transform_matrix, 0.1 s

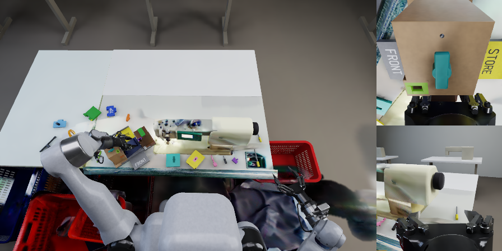R 294 -447 188, 89 36 -29, 37 -93 -1, 88. L 480 331 62, 32 -44 -84, 81 59 1, 51. Camera 59 -20 1171, 43 3 -90, 2 -100 -2
right matrix: 0.270 0.374 0.887 0.294 0.095 -0.927 0.362 -0.447 0.958 -0.014 -0.286 0.188; gripper: 0.088
left matrix: -0.490 0.810 0.322 0.480 0.683 0.586 -0.436 0.331 -0.542 0.006 -0.841 0.062; gripper: 0.051

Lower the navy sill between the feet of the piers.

left matrix: -0.490 0.811 0.319 0.477 0.682 0.585 -0.439 0.328 -0.543 0.003 -0.840 0.061; gripper: 0.010
